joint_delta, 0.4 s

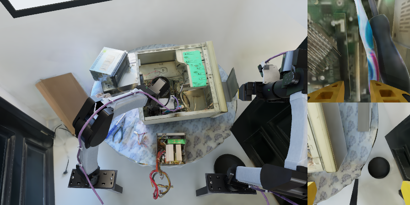R joints -13 78 97 -83 -7 -11, 279 -351 310, 46 3 -89, 2 -100 -2, 93. L joints -41 114 83 -40 -2 43, 340 23 66, 26 -18 -95, -96 -14 -24, 24. Camera -100 18 861, 52 3 -85, 3 -100 -1

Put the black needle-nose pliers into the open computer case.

L484437563376493469499
